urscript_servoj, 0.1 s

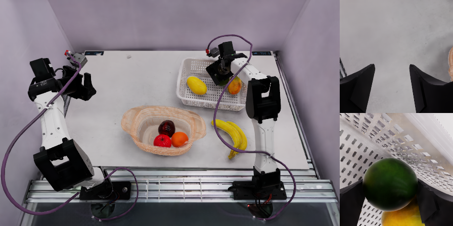R joints 11 134 112 -36 2 -23, 547 -218 45, 52 6 -85, 49 -84 23, 74. L joints 26 77 74 -45 38 35, 340 369 240, 74 -34 -59, -41 -91 0, 59. Camera -204 30 933, 52 2 -85, 0 -100 -2
servoj([0.1918, 2.3448, 1.9555, -0.6324, 0.0302, -0.3929]) # right
rq_move(31) # right
servoj([0.4489, 1.3487, 1.2948, -0.7904, 0.6717, 0.6032]) # left
rq_move(77) # left

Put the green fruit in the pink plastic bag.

servoj([0.1959, 2.3248, 2.0112, -0.7112, 0.0318, -0.3895]) # right
rq_move(113) # right
rq_move(76) # left
